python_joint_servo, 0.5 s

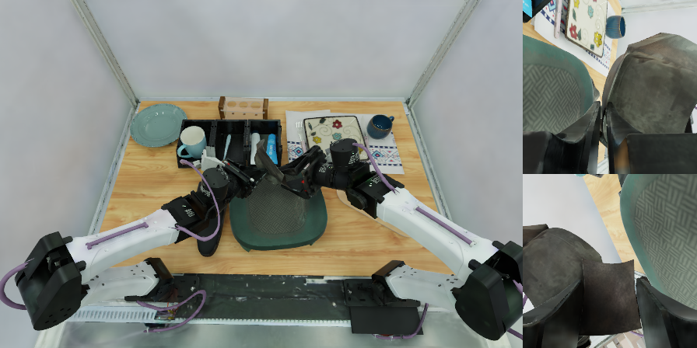R joints 32 69 47 -10 -20 86, 256 -33 216, 48 71 -51, -40 -34 -85, 45. L joints -47 66 34 14 -17 -81, 274 31 213, 83 -47 -30, 13 -35 93, 6. Camera -112 13 856, 51 2 -86, 2 -100 -1
right.servo_j([0.566, 1.209, 0.826, -0.179, -0.344, 1.500])
right.gripper.move(0.045)
left.servo_j([-0.828, 1.147, 0.602, 0.250, -0.300, -1.419])
left.gripper.move(0.006)

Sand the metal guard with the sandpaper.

right.servo_j([0.572, 1.348, 1.017, -0.228, -0.360, 1.497])
right.gripper.move(0.000)
left.servo_j([-1.042, 1.162, 0.614, 0.248, -0.519, -1.474])
left.gripper.move(0.000)
